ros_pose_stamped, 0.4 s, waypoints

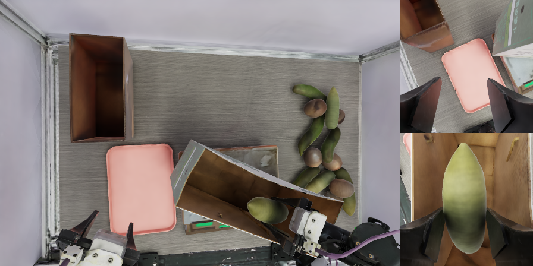R 268 -49 334, 28 73 -62, 91 -41 -7, 55. L 284 290 381, 71 -29 -64, -38 -93 0, 65. Camera 455 204 852, -1 -17 -99, 0 -99 17
right_pose: {position: {x: 0.2679, y: -0.0485, z: 0.3342}, orientation: {x: -0.765, y: -0.475, z: -0.346, w: 0.263}}
right_gripper: {position: 0.0549}
left_pose: {position: {x: 0.2836, y: 0.2900, z: 0.3805}, orientation: {x: 0.888, y: -0.173, z: 0.419, w: 0.083}}
left_gripper: {position: 0.0648}

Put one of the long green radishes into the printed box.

right_pose: {position: {x: 0.2822, y: -0.0443, z: 0.2547}, orientation: {x: -0.776, y: -0.509, z: -0.315, w: 0.200}}
right_gripper: {position: 0.0146}
left_pose: {position: {x: 0.2837, y: 0.2899, z: 0.3802}, orientation: {x: 0.888, y: -0.173, z: 0.418, w: 0.084}}
left_gripper: {position: 0.0650}
